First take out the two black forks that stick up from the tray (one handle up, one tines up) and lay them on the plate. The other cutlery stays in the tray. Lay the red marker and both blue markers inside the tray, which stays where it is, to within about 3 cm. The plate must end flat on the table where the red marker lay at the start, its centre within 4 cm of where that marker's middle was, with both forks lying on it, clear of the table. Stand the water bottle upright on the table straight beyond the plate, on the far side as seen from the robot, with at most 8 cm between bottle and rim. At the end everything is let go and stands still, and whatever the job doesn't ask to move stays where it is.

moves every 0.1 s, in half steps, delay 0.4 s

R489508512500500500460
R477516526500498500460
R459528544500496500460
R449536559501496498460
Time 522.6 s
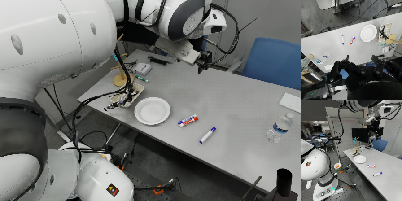C546 R527602390507596527427487567088e442540282

R440542568501492498469
R439544570501490498479
R439544570503486499489
R440542568503484499500
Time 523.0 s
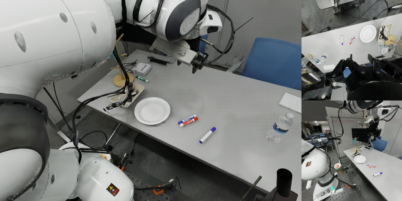C546 R524605393507596526426488566060e442539283

R440542568503484499500
R440542568501482498500
R440544568501480498500
R440544568500480500500
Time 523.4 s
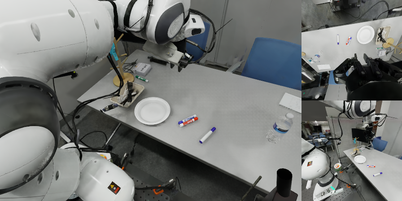C546 R515611402507596525421490561033e443539286

R442544569502480501500
R442544569503478499500
R443546570503476499500
R444546568501476498500
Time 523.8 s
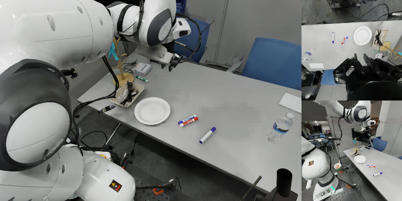C546 R506617412506597525416492553033e445538290

R444546568501476498500
R446546569501476498500
R447546572501476498500
R447546572501474498500
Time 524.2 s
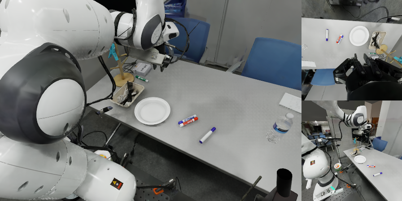C546 R497624421505597525411493545033e447538296

R449548572501474498500
R451550572499474497500
R451552572499476497500
R454552571499476497500
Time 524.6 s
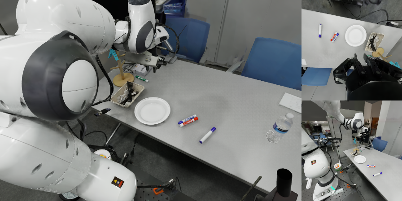C546 R488632430504597526407494535033e450538303

R454554571500474496500
R457556570500474496500
R457558570498474495500
R459558569499474493500
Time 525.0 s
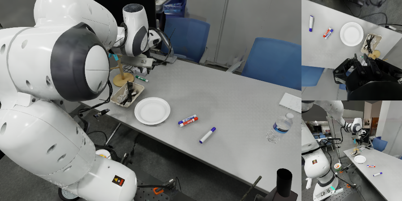C546 R480640438501597525403495525033e452539312

R459560569499474493500
R459560569501474494500
R459562569500474496500
R459564569500474496500
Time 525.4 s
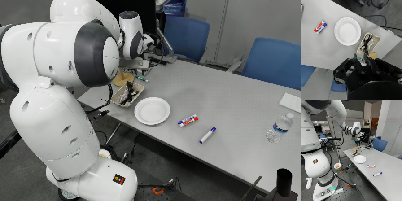C546 R472649447499597525401496514033e454541322

R460566567500478496500
R460568567500480496500
R460568567500484496500
R460570567502488496500
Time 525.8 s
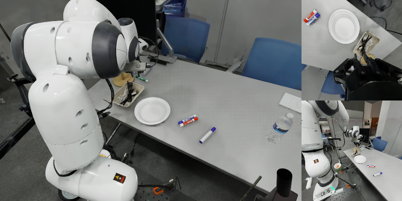C546 R465658455498597524400497503033e456545332

R461570566502492496500
R462572564
R466572561
R472566558
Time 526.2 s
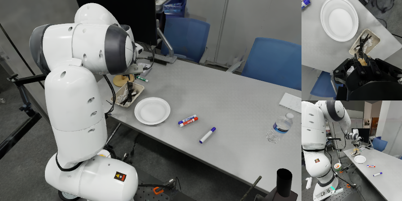C546 R458669462497597523400498495033e457551342

R483554550
R489544544
R493534539
R494528533
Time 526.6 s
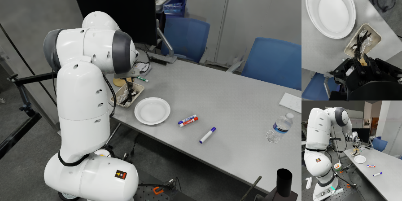C546 R451679469496597523400498491033e457558352

R496522529
R499518524
R500516522
R501514521
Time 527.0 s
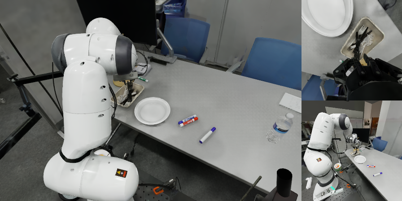C546 R447687474496597523400498491033e456564358

R501516521
R499516520
R502512517
R503508515
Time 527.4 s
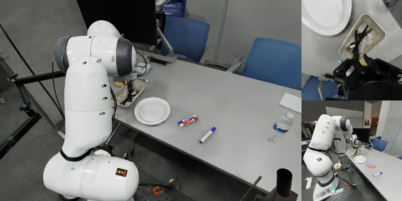C546 R446690476496597523400498491033e456566360

R507504513
R508500511
R509500509
R507500508
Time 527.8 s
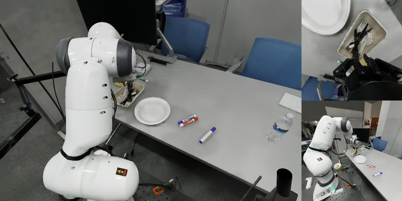C546 R445692477496597523400498491033e455568362

R505500507
R502502505
hold
hold
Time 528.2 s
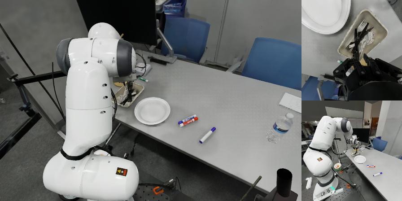C546 R445692478497597523400499491033e455569362

hold
hold
hold
R503518499
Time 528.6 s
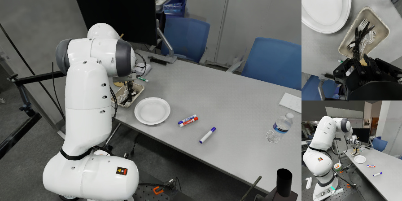C546 R446692478498597524400500492033e454569363

R503536499500496500500
R504556500
R504566500500494500500
R504564502500494500500
R503554504500494500500
R502542505
R502530505
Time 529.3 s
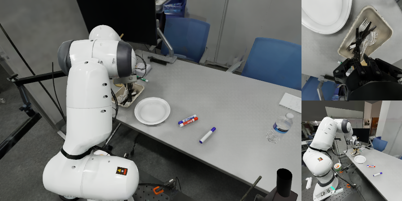C546 R446697478498597524400500492033e455571364

R502522505
R503518504
R501516503
R501518503
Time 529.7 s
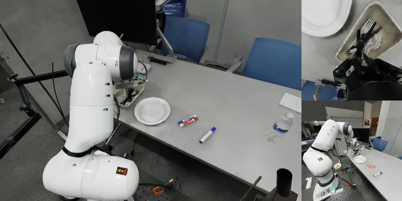C546 R446706478498597523400500491033e455576367

R501518503
R502516501
R502510501
R502504501
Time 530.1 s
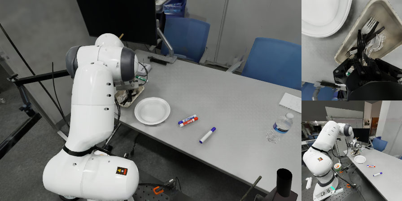C546 R446709478498597523400500491033e455578369

hold
hold
hold
hold
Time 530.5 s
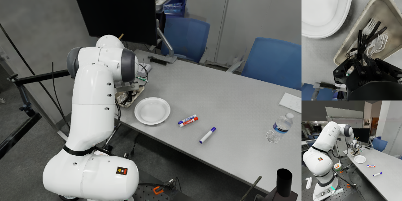C546 R446711478498597523400500491033e455579369

hold
hold
hold
hold
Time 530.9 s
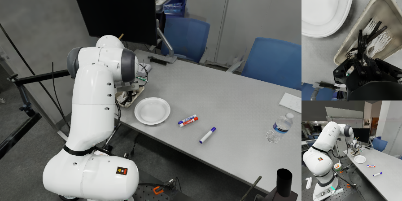C546 R447711478498597524401500490033e455580369

R498500499499500502466
R498500499499500502466
R498500499499500502470
R498500499499500502479
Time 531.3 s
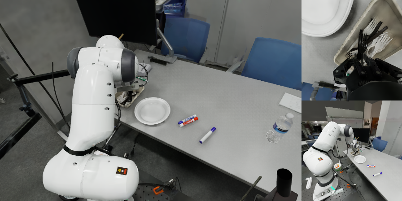C546 R447711478498597524401501489033e455580369

R498500499499500502479
R498500499499500502480
hold
hold
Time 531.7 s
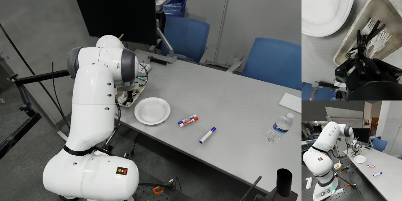C546 R447711478498597524401501488020e455580369

hold
hold
hold
hold
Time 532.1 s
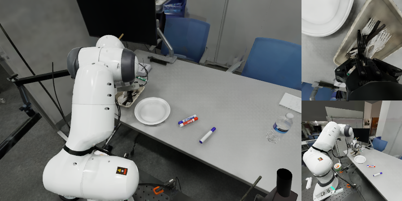C546 R447711478498597524401500488020e455580369

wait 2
R498486499
R498472499
R501450498
R504428493
R510410485
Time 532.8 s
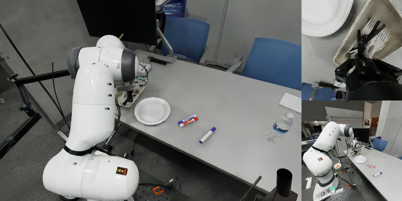C546 R447711478497597523401500488020e455579369

R515398476
R518404466
R520414457
R514442456
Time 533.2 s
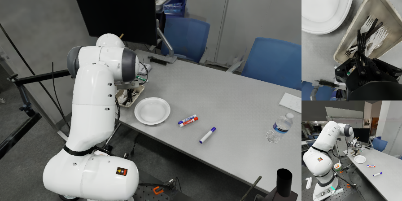C546 R446706480496597524401499488020e456578368

R510466460
R504482466
R501490471
R501490476
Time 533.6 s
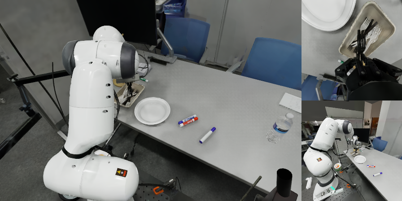C546 R448694480496597524401499488020e457571364

R502488479
R503486481
R505486487
R504490493
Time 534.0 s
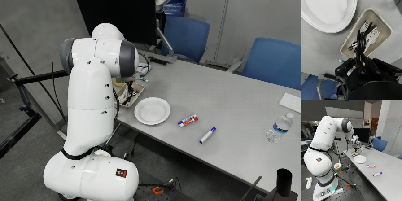C546 R449692478496597523401499488020e457569362

R503496499
hold
R500504504
R500506504
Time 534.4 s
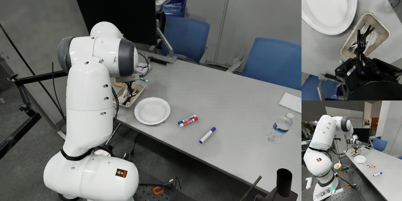C546 R449691475497597523401500488020e457567361

R501504507
R501504507
R501504507
R501504507
R502504505
R502504505
R500504504
R500504504
R498504504
R498502504
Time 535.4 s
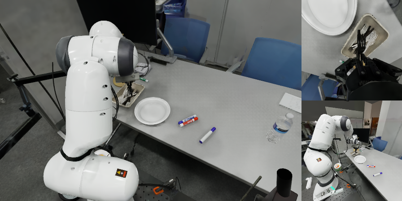C546 R449690475497597523401500488020e457566360

R500500504
R500500504
R500498504
hold
hold
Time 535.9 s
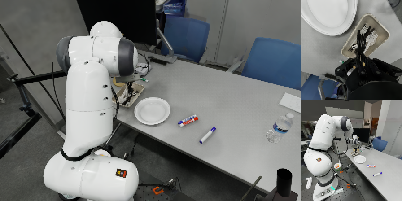C546 R449691475497597523401500488020e457566360

hold
hold
hold
R510502485498502499490
R524502472498504499490
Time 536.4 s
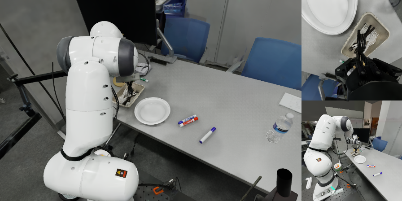C546 R449691476497597524401500488020e457567360

R541504452494512499490
R553502433490518502490
R560498419487524502490
R563490409486528502490
R563484402483530502490
R560482398483532502490
R557482399483532502490
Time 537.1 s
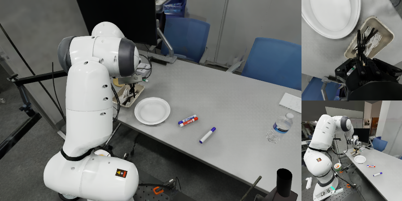C546 R455693472498598521400500493020e458566360

R558484397483532502490
R557486399481532501490
R557486399481532501490
R556492401483532502490
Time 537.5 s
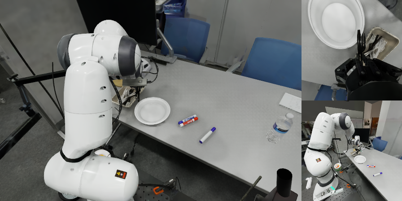C546 R465694463500599515400499507020e460563357

R555496403485530503490
R551512407487524502490
R546524411490518502490
R532538426495512502490
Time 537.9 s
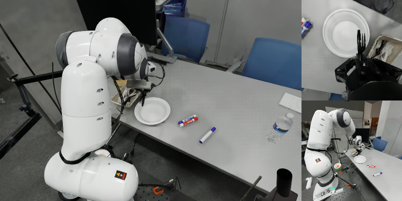C546 R475695452501600506402500521020e461560353

R520544445496508503490
R510544460
R504544475
R501540485
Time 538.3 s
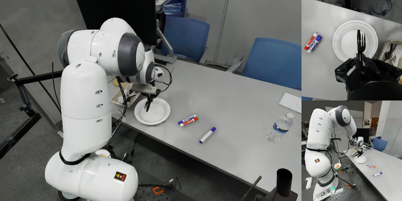C546 R484698441501600500405501531020e463559352

R499534488
R500528491
R500522491
R501518494
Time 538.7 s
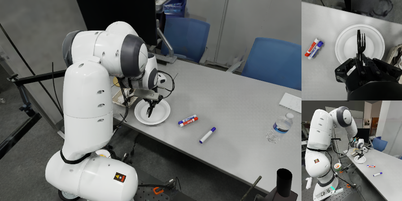C546 R486705436500600498406501533020e465560353

R501518494
R500518496
R502516496
R502510496
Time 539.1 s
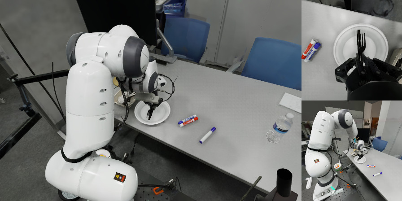C546 R486709436500600498406500533020e466562355

R502506496
hold
hold
hold
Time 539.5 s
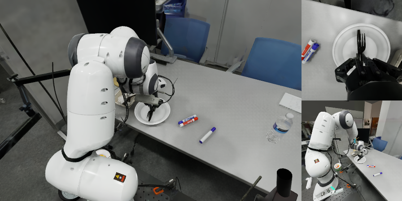C546 R486711435500600498406500534020e466563356

hold
hold
hold
R495500497
R495500497
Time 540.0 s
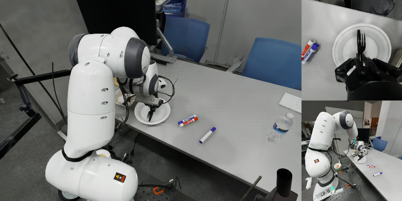C546 R486712435500600499406500534020e466564356

R495498497500498500538
R498498499500498500538
R501498498501498498537
R501498498501498498528
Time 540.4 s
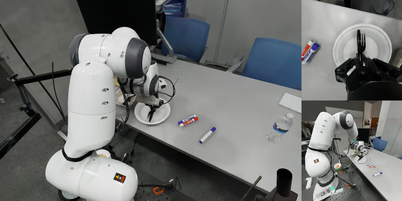C546 R487712435500600499406500534020e467564356

R502498496501500498518
R502496496500500500509
R503496499
R503496499
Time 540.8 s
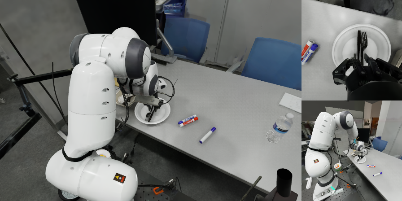C546 R486712435499600500406500534043e467564356

R501496498
R500496500
R500496500
R500496500
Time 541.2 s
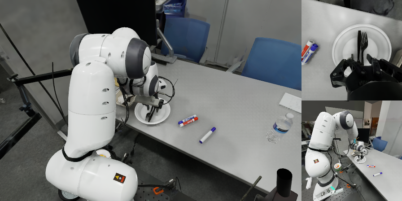C546 R486712435499600500406499534057e467564356

R500496500
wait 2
R499480497
R500464496
R506440492
R512424486
R529420479497512501500
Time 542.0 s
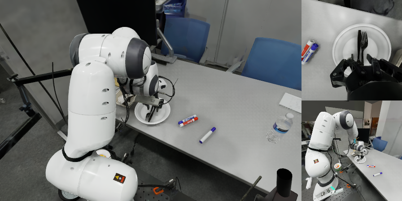C546 R486712436499600500406499534057e467563355

R543422470497522501500
R557442464497534501500
R567462458497544501500
R570484457497550501500
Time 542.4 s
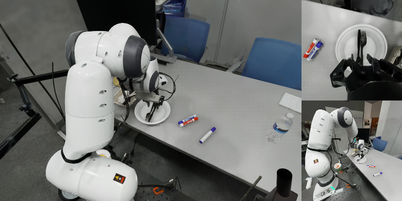C546 R488704436500600501406500535057e466560352

R570498460498554504500
R570508462498554504500
R570512465500554504500
R571514467500554504500
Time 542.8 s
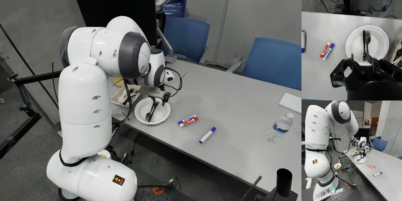C546 R498695432501600500412501547057e467555346

R572518470500554504500
R573520473501554503500
R575524474501554503500
R574526480499548502500
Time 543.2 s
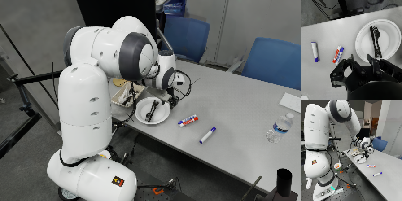C546 R510695425501600500425501567057e470554344

R568526486501540503500
R558526497501530503500
R548524503501522503500
R542522506502514501500
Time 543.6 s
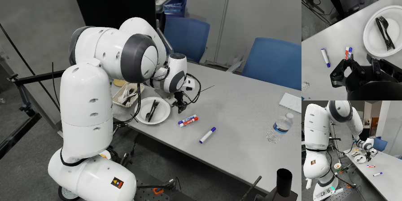C546 R522696419500600499443501582057e472555343

R537520508500510500500
R531520509500508500500
R528518512502508501500
R526518511502506501500
